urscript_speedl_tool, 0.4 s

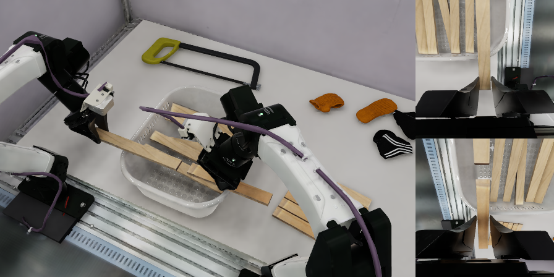R 36 725 473, -43 87 22, 43 -2 90, 28. L -256 737 610, 61 74 -28, -44 2 -90, 28. Camera 904, 0 78 63, 100 0 0

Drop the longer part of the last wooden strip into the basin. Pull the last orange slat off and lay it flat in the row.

speedl(in_tool([0.000, -0.001, 0.001, 0.00, 0.00, 0.00]), a=5) # right
rq_move(213) # right
speedl(in_tool([0.000, 0.000, 0.001, 0.00, 0.00, 0.00]), a=5) # left
rq_move(212) # left
